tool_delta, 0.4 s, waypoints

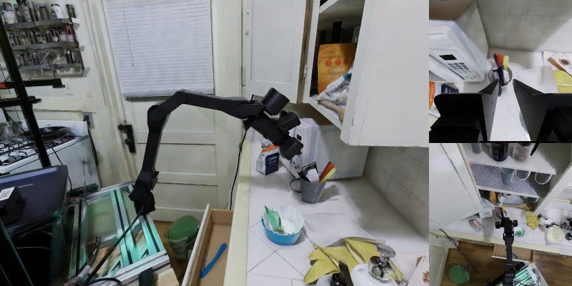R 262 290 646, 76 64 11, 9 6 -99, 25. Camera 510, -2 36 93, 100 4 0

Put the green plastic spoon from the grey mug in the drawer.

R548489637510520496502
